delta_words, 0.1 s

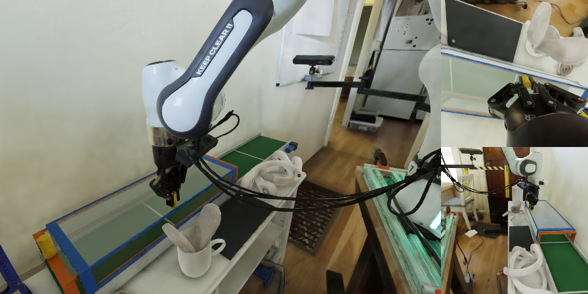R -128 372 472, -2 100 -2, -40 -3 -92, 23. Camera 514, 0 42 91, 100 0 0

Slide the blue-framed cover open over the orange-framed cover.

R left 5 down 2 near 4 tipaway 1 cw 1 tipright 2 close 23
